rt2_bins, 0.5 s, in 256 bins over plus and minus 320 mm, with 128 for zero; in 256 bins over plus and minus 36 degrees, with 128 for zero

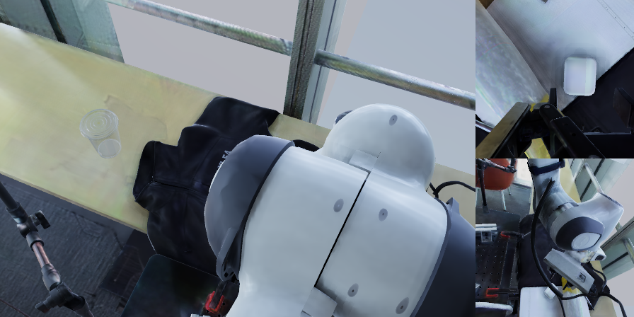R 511 -88 109, -8 -25 -96, -79 61 -10, 60. Camera 54 -2 1036, 48 21 -85, 40 -92 0

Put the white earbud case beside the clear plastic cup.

0 125 122 108 159 103 121 83
